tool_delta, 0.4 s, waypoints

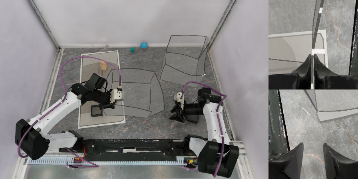R 188 830 314, -84 52 15, 23 9 97, 37. L -118 817 355, 66 75 2, 4 -1 -100, 2. Camera 966, -1 87 49, 100 1 0

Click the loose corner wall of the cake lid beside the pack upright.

R520511539495508492501 L500500500500500500498
